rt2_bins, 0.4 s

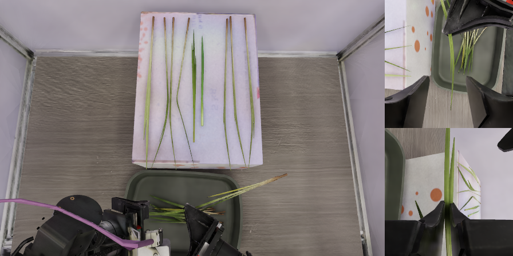R 231 -3 252, 52 82 -23, 39 1 92, 6. L 226 78 328, 13 -69 -71, -99 -3 -16, 52. Camera 298 -5 851, 21 -2 -98, -1 -100 2

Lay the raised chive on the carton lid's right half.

0 125 143 127 120 116 136 249 133 128 114 128 127 128 102
